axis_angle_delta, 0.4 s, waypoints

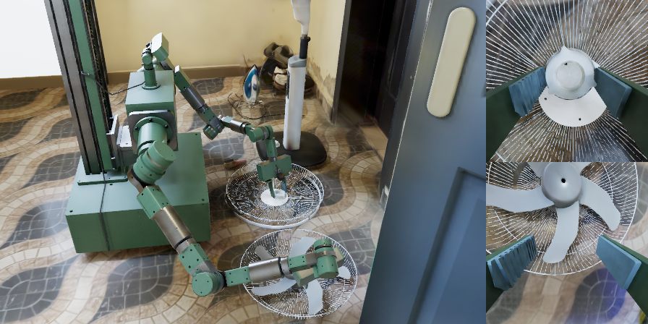R 498 -571 146, 11 37 -92, 95 25 21, 74. L 499 21 50, 14 -31 -94, -92 -39 -1, 59. Camera 123 -1551 1311, 11 82 -56, 99 -14 0

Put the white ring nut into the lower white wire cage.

right position: 0.0 0.0 0.0; gripper: 7.4
left position: -0.2 -1.0 -2.2; rotation: -0.77 -0.27 0.59 0.1; gripper: 1.9
